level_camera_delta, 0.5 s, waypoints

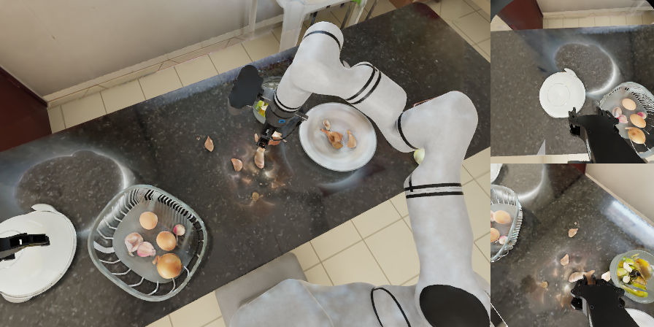R 44 578 289, -18 98 6, 33 0 95, 17. L -438 502 11, -7 100 5, 92 4 40, 61. Camera 645, 0 93 36, 100 0 0

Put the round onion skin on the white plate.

R625485510490556487483 L500500500500500500501
